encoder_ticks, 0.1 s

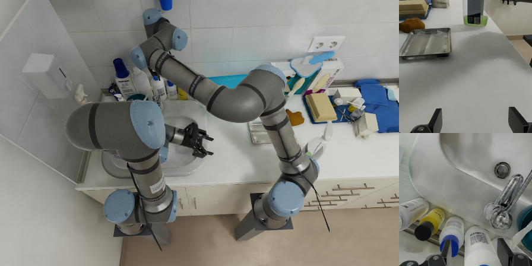R joints -43 -130 -48 -92 90 201, 617 165 239, 0 0 -100, -44 90 0, 56. L joints -90 -104 -148 -28 30 100, 303 -61 62, -8 -87 -49, -100 9 0, 78. Camera -195 12 1015, 52 -1 -85, -4 -100 -1
1562,572,1499,1003,3069,4337,56,1024,869,367,1729,2385,3190,78

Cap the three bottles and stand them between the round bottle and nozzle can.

1563,578,1491,1005,3070,4337,56,1024,869,367,1729,2385,3190,78
